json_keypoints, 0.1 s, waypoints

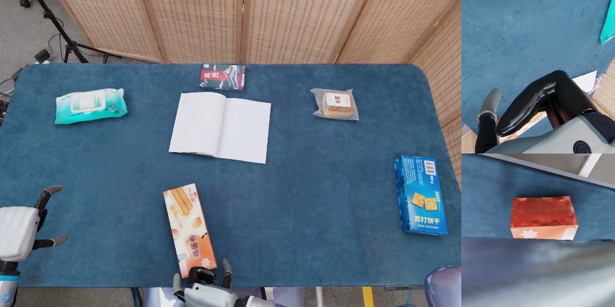R 227 46 87, 47 16 -87, -28 96 3, 103, tips -34 65 138, -44 155 144, -40 75 88, -58 70 83, -71 71 70. L 344 375 146, 46 -42 -78, 87 2 50, 105, tips 6 67 140, 16 161 144, 25 77 92, 37 78 76, 51 81 63. Camera 222 -16 833, 38 0 -93, 1 -100 1
{"right": {"points": [170.1, 26.3, 190.6, 243.7, -13.3, 84.8, 209.6, 104.8, 88.4], "thumb": [-34.3, 65.2, 138.4], "index": [-43.6, 154.7, 144.1], "middle": [-40.1, 74.9, 88.5], "ring": [-57.8, 70.2, 83.3], "little": [-71.1, 71.0, 70.1]}, "left": {"points": [289.2, 425.4, 239.9, 398.3, 375.6, 177.1, 289.9, 373.7, 114.9], "thumb": [6.0, 66.6, 140.3], "index": [15.9, 160.9, 144.0], "middle": [24.7, 77.0, 92.1], "ring": [37.3, 78.1, 76.4], "little": [51.0, 81.2, 62.5]}}

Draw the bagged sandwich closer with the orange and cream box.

{"right": {"points": [164.9, 33.0, 185.3, 240.7, -7.4, 81.3, 203.7, 110.0, 81.5]}}
